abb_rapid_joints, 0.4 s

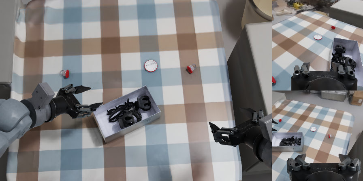R joints -34 11 -41 117 72 -9 19, 410 -255 233, 62 26 -74, 38 -93 0, 89. L joints 23 -53 42 -63 -42 4 22, 537 89 90, 42 -64 -65, -82 -57 4, 61. Camera 110 -14 1171, 38 -2 -93, -5 -100 0
T_ROB_R: MoveAbsJ [-34.3,11.2,-41.3,116.5,72.2,-9.4,19.4], vmax, fine, tool0;
T_ROB_R: g_MoveTo 88.9;
T_ROB_L: MoveAbsJ [23.0,-52.9,42.1,-63.4,-42.4,3.8,21.9], vmax, fine, tool0;
T_ROB_L: g_MoveTo 61.1;

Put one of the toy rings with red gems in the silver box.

T_ROB_R: g_MoveTo 90.1;
T_ROB_L: MoveAbsJ [25.0,-54.9,35.8,-66.8,-52.4,20.4,3.9], vmax, fine, tool0;
T_ROB_L: g_MoveTo 62.0;
